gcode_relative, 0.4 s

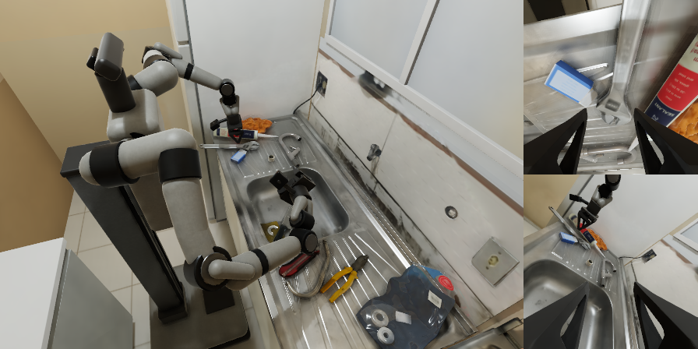R 415 -68 214, 8 99 -9, 70 1 71, 54. L 337 369 77, 11 -2 -99, 16 99 0, 57. Camera 127 -670 854, 22 68 -70, 95 -30 0

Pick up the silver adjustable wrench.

T1 G91 G1 X0.0 Y0.0 Z0.0 A0.0 B0.0 C0.0 S54.7
T2 G91 G1 X-19.7 Y18.7 Z2.0 A0.3 B-1.4 C-6.3 S58.2
